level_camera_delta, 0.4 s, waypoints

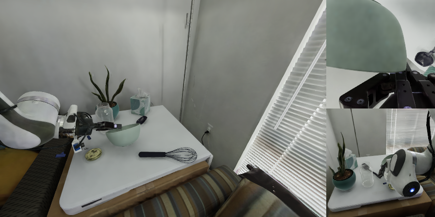R -204 344 462, 81 31 49, -57 61 55, 5. Camera 439, 2 45 89, 100 -5 0

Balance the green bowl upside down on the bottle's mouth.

R494482501464494473495
